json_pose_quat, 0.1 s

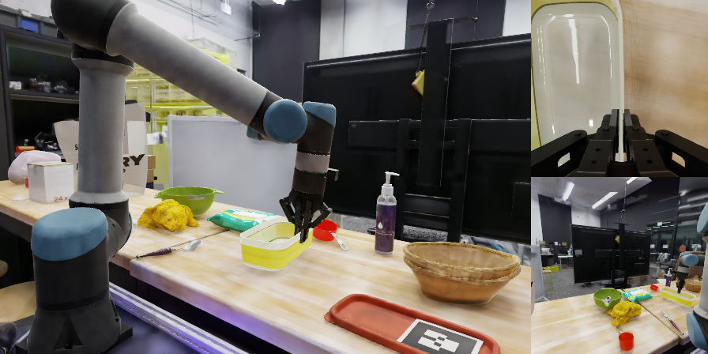R 371 -293 68, 0 12 -99, 0 -99 -12, 4. Camera -390 -574 308, 89 44 -13, 45 -90 2
{"arm": {"position": [0.371, -0.293, 0.068], "rotation": [0.060, -0.998, 0.000, 0.001], "gripper": 0.004}}

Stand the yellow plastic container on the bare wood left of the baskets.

{"arm": {"position": [0.370, -0.295, 0.063], "rotation": [0.059, -0.998, 0.000, 0.001], "gripper": 0.034}}
